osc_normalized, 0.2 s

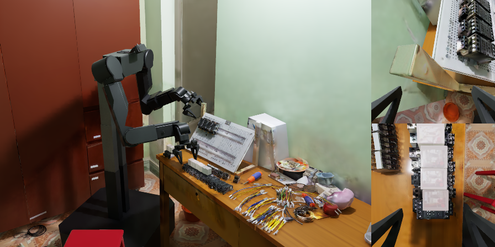R 424 -144 51, 31 -23 -92, -60 -80 1, 88. L 373 216 205, 78 -3 -62, -35 -85 -39, 99. Camera 970 -1741 874, -31 89 -34, 94 33 0

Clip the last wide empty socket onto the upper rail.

[0.017, -0.010, -0.037, 0.017, 0.003, 0.014, -0.75, 0.000, 0.000, 0.000, 0.000, 0.000, 0.000, -0.97]
